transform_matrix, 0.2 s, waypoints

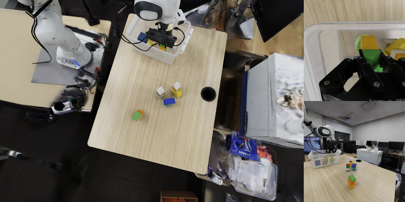R 534 50 112, 0 -1 -100, -95 30 0, 32. Camera 531 -458 876, -3 22 -98, 99 12 0
matrix: -0.304 -0.953 -0.005 0.534 -0.953 0.304 -0.008 0.050 0.009 0.002 -1.000 0.112; gripper: 0.032

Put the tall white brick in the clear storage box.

matrix: -0.306 -0.952 -0.007 0.534 -0.952 0.306 -0.009 0.050 0.010 0.004 -1.000 0.112; gripper: 0.056
